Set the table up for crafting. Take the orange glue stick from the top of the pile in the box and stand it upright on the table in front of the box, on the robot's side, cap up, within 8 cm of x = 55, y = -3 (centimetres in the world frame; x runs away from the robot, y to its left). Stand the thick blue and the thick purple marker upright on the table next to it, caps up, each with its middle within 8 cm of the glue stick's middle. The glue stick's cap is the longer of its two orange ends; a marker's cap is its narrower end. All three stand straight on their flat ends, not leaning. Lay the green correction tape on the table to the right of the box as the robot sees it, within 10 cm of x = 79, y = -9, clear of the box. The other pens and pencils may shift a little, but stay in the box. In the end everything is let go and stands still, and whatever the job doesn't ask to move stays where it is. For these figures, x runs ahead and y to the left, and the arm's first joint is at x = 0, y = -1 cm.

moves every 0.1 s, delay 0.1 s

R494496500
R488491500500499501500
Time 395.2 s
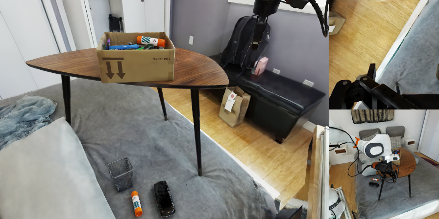C537 R588550423516597520460525412084e643448317

R471480499500498503500
R457471497499498505500
R441465495497496508500
R430462494496495510500
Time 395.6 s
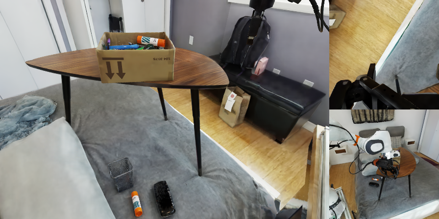C537 R580544423512597522460525412084e643448317

R423467495496494511500
R419473496496493512500
R416485497496492512500
R414493498496491513500
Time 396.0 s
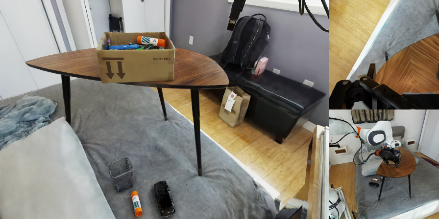C537 R558534421498598521462518409084e639448320

R411499500496491514460
R410502502497491515460
R409502502497491515460
R409502502498491514465
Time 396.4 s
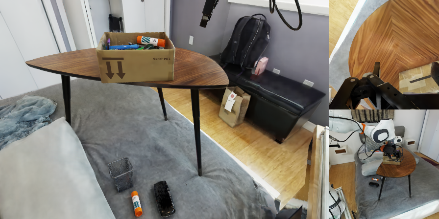C537 R532532419482597516468510406066e630449326

R410501502498492513475
R411501502498492512485
R420500503499493510495
R428500504499495508500
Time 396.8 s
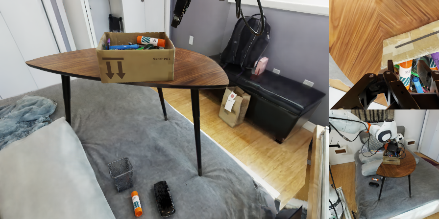C537 R507533418468594513474504404036e618453333

R445500505499496506500
R458500504500497505500
R474499504500498504500
R484499503500498503500
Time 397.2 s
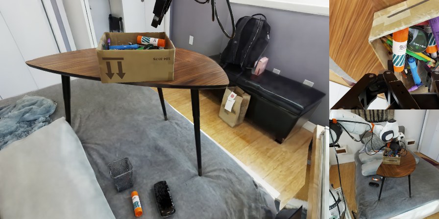C537 R492533418463592511477502403036e610457338

R491498502
R494498501
R495499500
R496500500
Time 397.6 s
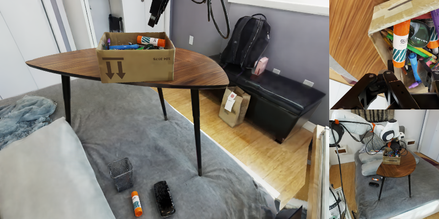C537 R490533419462592511477502403036e608458339

R497500500
R498501501
R498500501
R499500501
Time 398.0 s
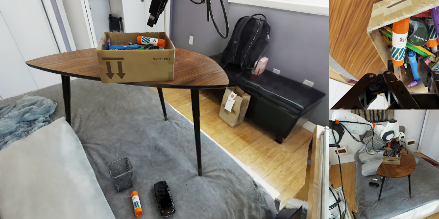C537 R489533419461591510478502402036e608458339

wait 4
R505506499
R509511498
R511526498500500501500
R513539497500499502500
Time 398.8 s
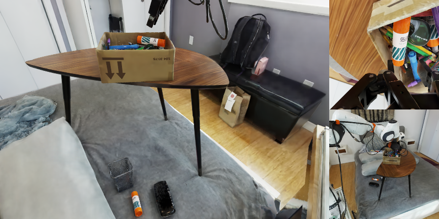C537 R489534419460591510478502402036e607458339

R512543498
R511541498
R509531498
R507522497
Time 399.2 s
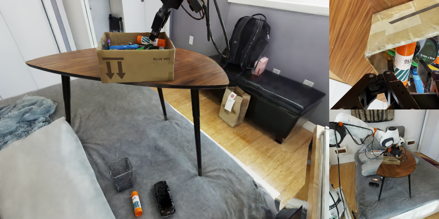C537 R490546420459591510479501402036e607459340

R505511496
R505505496
R505501495500500500464
R505501495500500500464
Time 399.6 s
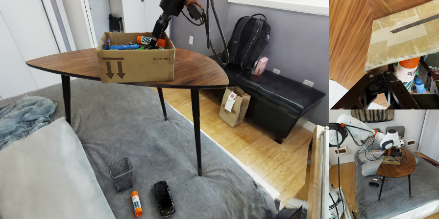C537 R491550420459591510479502402035e606459341

R505501495500500500467
R505502496500500500473
R505502496500500500473
R505502495500500500473
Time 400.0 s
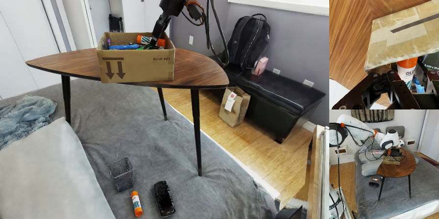C537 R490550420458590511479502402027e606459341

R505502496
R505502496
R505502498
R503502499
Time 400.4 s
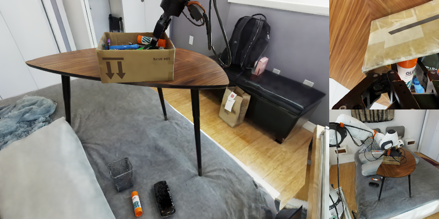C537 R491550419458590511479502402027e607459340

R501497499
R498492500
R496480499
R494467498
R494455499
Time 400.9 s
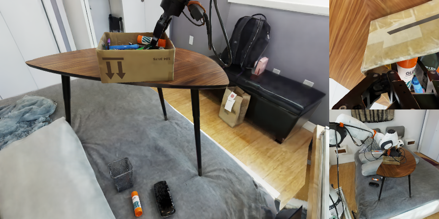C537 R491549418458590511479502402027e607458340

R494447501
R494452504
R495461506
R496475507
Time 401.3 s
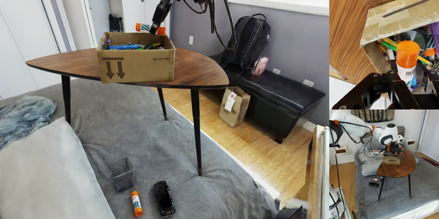C537 R490537416457590509481501402027e610457338

R496485508
R496490508500502498490
R495492508
R495491509
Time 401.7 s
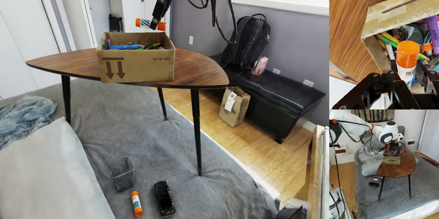C537 R491534416457590509481501402027e611456337

R494491509
R494494508
R495498505
R496501503
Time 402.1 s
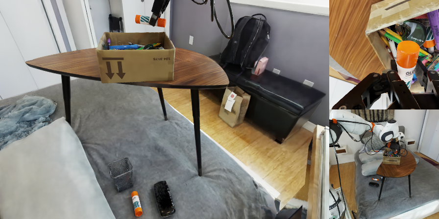C537 R490532418459590510479501402027e610457338

R497502500
R499501499
R500500498
R500499498
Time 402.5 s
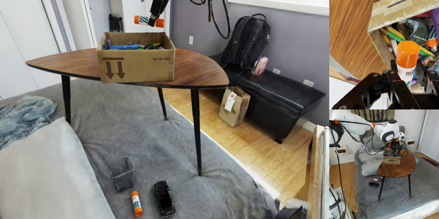C537 R489533419459591510479501402027e609457339

R501499498
R501499498
R501499499
R502499499
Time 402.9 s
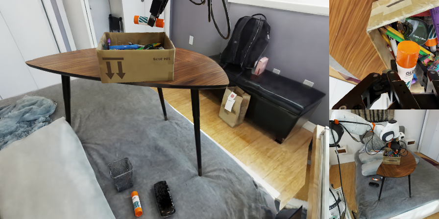C537 R489533419459591510479501402027e609457339

R502499499
R501499499
R501499499
R501499499
R507497496497503499490
R513496493494506498490
R526494488486512495490
R536492484479518493490
R542491482471525491490
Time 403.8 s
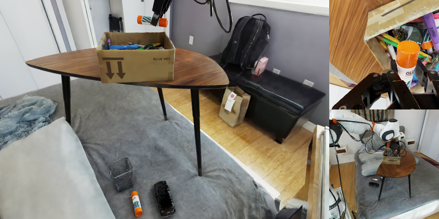C537 R494532417463593506471494404027e610456338

R543490480465530490490
R540491481462533489490
R536493482460534488490
R532496483460534486490
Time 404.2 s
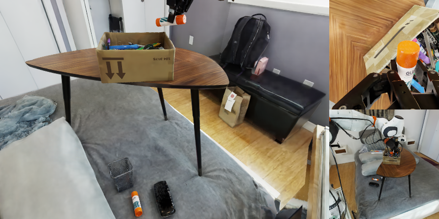C537 R509529410474595483442471424027e613455339

R529498485459534485490
R526501487459532484490
R525503488458531483490
R526506488458530482490
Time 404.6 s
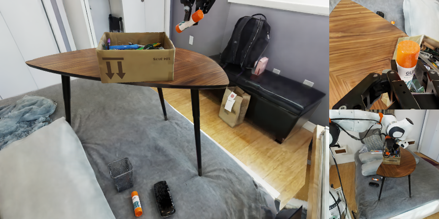C537 R523528403480586454415461465027e613457344

R527509488457529481490
R522521490457527481490
R517531492456525481490
R506543496460521483490
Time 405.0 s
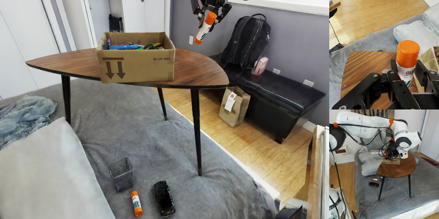C537 R534531399479565427403476507027e611462353

R498550499463517485490
R493547501474511490490
R490539502483507495490
R489525504491504499490
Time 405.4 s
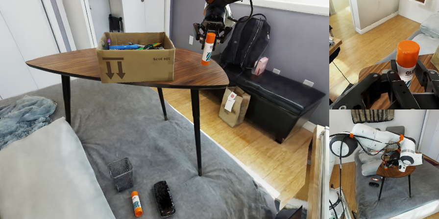C537 R537547397476543413404499526027e607471363

R489513505495503502490
R490503506497503503490
R490498506497503503490
R490499505498503503490
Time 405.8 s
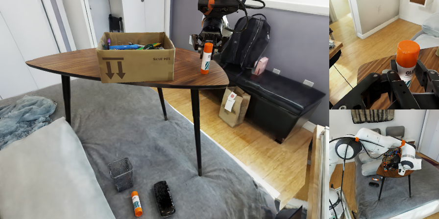C537 R537553397476540411404502527027e605475366

R490499505497503503490
R491499505497503503490
R491499505497503503490
R492500505498502503490
R495500504498501502490
R497500503
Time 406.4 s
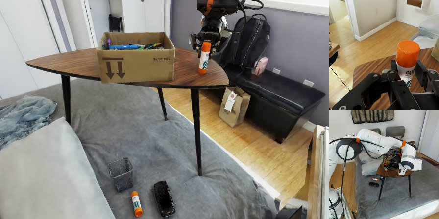C537 R535552397474538411404501529027e605475367

hold
hold
R501498499
R501498498
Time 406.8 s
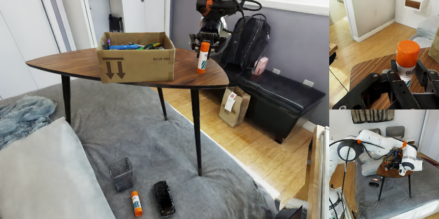C537 R534553398473537411404500529027e605477368

R501499498
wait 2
R501502499
R501504499
R501505499
R501505499
R501504499501500500524
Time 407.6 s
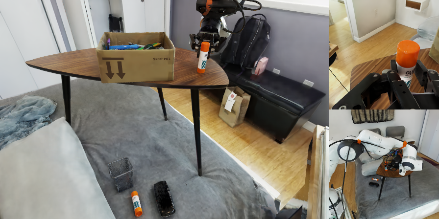C537 R534552398473537411404501529027e605477368

R501504499501500500524
R501503499501500500524
R501503500501500500516
R503501506501500500507
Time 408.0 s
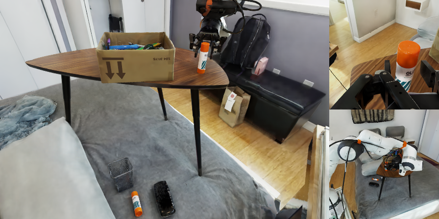C537 R534553398473537411404501529048e605477368

R505498512
R505489523504496502500
R505480532508492504500
R498474527516478509500
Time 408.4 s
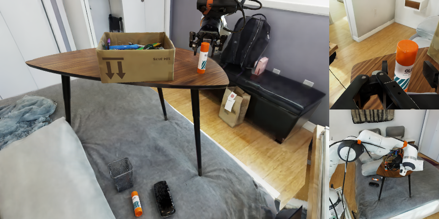C537 R535551401473537411404499529051e605477369

R491474518524467514500
R483478508528457517500
R478483503530453518500
R477490502529450518500
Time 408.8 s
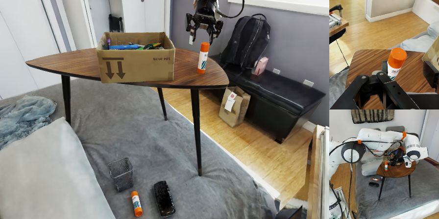C537 R532542405491554416402482499051e602480370

R477495503527449518500
R479498504524448517479
R479499506523447517479
R478501507522447516482
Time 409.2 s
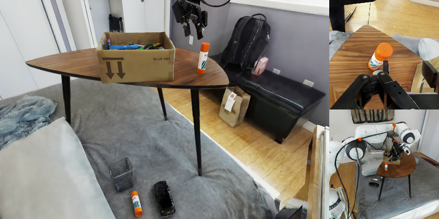C537 R525539403517575436421472446044e594482364

R475501508521446516492
R474499506521445514500
R475496504520444512500
R475496500520445510500
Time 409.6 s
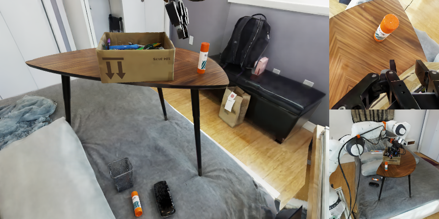C537 R516540404530590467465478409030e589480356

R476496498519445508500
R474497496515455505500
R472498494512465502500
R476499497508478501500
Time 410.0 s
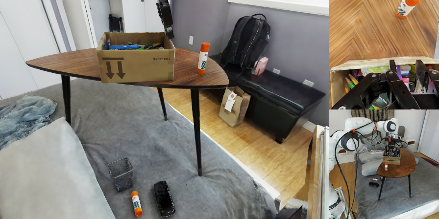C537 R505539402530595499514494401030e588474346

R478500501505486500500
R486500505503492500500
R490500509502494500500
R493500510502495500500
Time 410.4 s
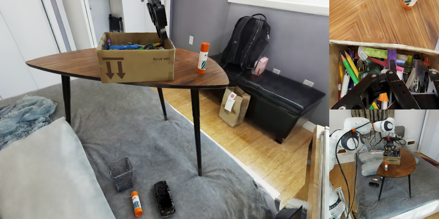C537 R499539399529596505525498403030e587474343

R495499509502496500500
R496498508502496500500
R497498508502496500500
R497498507502497500500
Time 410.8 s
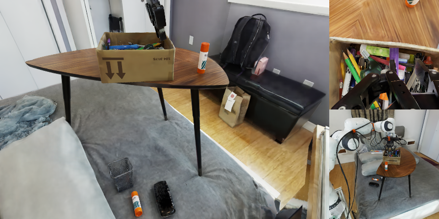C537 R499539400529596506527498404030e586475344

R497500504
R498500502
hold
hold
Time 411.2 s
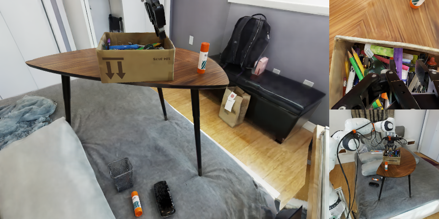C537 R498539402529596508529499404030e586475344

hold
hold
hold
hold
hold
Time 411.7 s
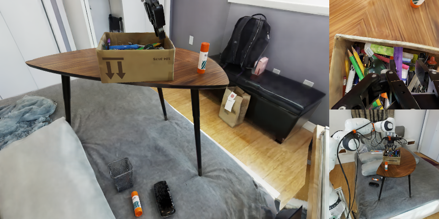C537 R498539402528596508529500404030e585475344

hold
R502506500501501499500
R503512500
R503525500501502497500
R505536499501503495500
R504538499501503496500
R503536499501503497500
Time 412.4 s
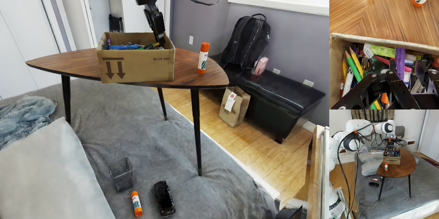C537 R498545402531595509529499404030e584477344

R503527499501503499500
R504519498
R505510498
R505504497
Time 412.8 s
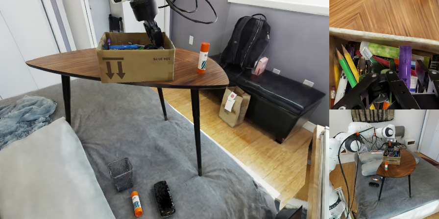C537 R498553402532594509529499404030e583479345

R505501497501502500470
R505500497501502500470
R505500497501502500473
R505501497501502500483
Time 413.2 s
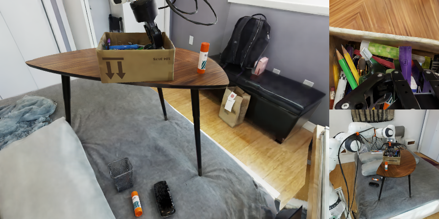C537 R498554402532594509529499404018e583478345

R505501497501502500483
R505501497500502499483
R505501497
R503501498
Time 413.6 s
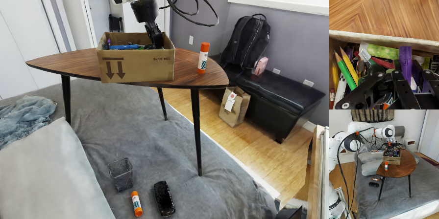C537 R498554402532594509527500404017e584477344

R503501498
R503501498
R501496500
R499490501
R495479502
R491467504
R490456505
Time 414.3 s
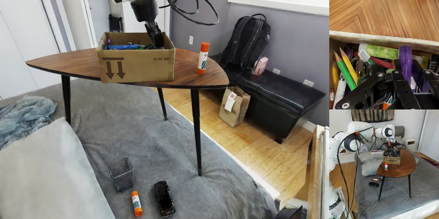C537 R498552402532594509527500404017e584478344

R490451507
R489459507
R489469507
R489484507499497501490e486522506
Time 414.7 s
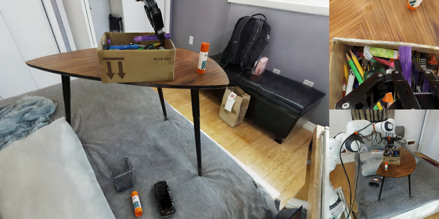C537 R498539401533594509525500403017e582479344

R490494507499497501490e488519506
R491499506499497501490
R493499505
R493497504
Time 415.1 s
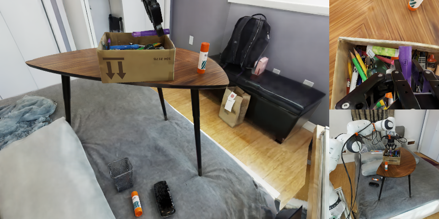C537 R497537402533594509525500403017e581481345

R493496504
R493495504
R492492504
R493490504
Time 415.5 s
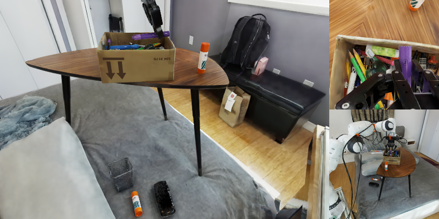C537 R497539402534594508527499404017e580483345

R495489503
R497491501
R499495500
hold
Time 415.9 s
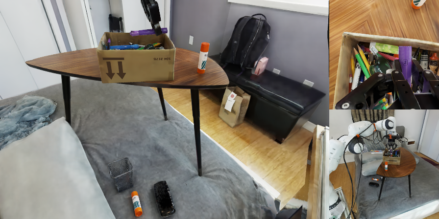C537 R495536403532594509527500404017e579484346

hold
R501502499
R501502499
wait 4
R507499499497499500490
R514497499495497501490
R529494499488493504490
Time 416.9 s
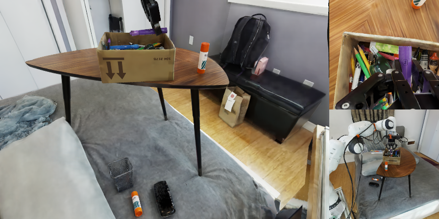C537 R496536403532594508528499404017e580483346

R543489498482489507490
R554487497474484514490
R562487494468480519490
R563490491466479525490
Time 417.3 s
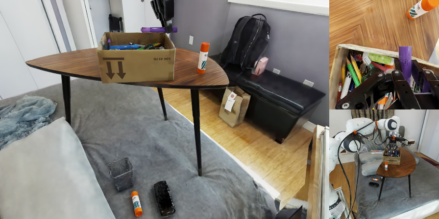C537 R506535405526596492539482410017e589475348

R561493489466480529490
R556497487467482533490
R551500486468484536490
R547503486470489539490
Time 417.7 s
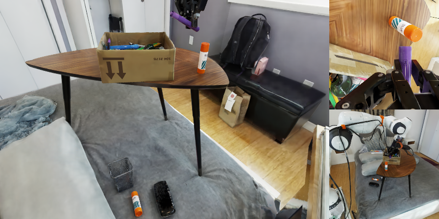C537 R524532405504591458563465430017e607464351

R546504487471493540490
R546510487473499541490
R545515488475504542490
R533530489480512541490
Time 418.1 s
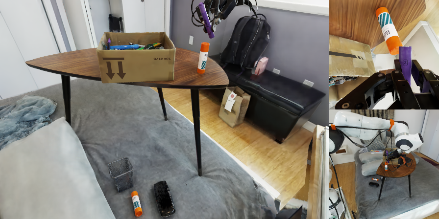C537 R539534404473568431579475444017e618460354

R522542489483518539490
R509549489489520532490
R500553491495521525490
R495545493499514515490
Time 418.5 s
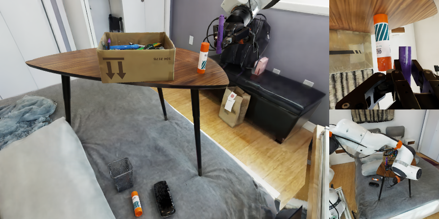C537 R547547403440537429575493434017e625460357

R494536495501508508490
R494524499502503504490
R494516502503502502490
R494509503503501501490
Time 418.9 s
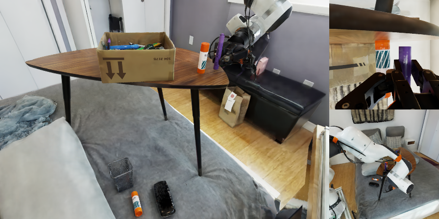C537 R547558401431529434569497427017e625462360

R494504503503501501490
R494502502
R494501502
R494501501
R495501501
